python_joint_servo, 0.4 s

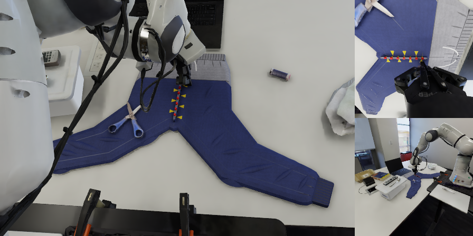R joints 8 60 -13 -99 18 157 77, 622 -69 32, 0 -6 -100, 100 -5 0, 1. Camera 4 -199 850, 51 16 -85, 9 -99 -13
arm.servo_j([0.143, 1.040, -0.225, -1.722, 0.306, 2.732, 1.347])
arm.gripper.move(0.001)

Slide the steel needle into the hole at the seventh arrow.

arm.servo_j([0.147, 1.039, -0.225, -1.724, 0.307, 2.732, 1.353])
arm.gripper.move(0.016)
